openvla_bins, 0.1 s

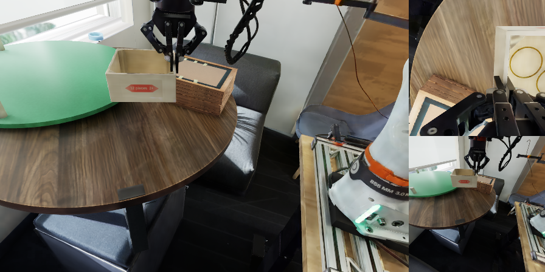R -66 -153 503, -9 76 64, -99 1 -15, 6. Camera 391, 12 -76 -65

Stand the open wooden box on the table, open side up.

127 137 135 128 128 128 1
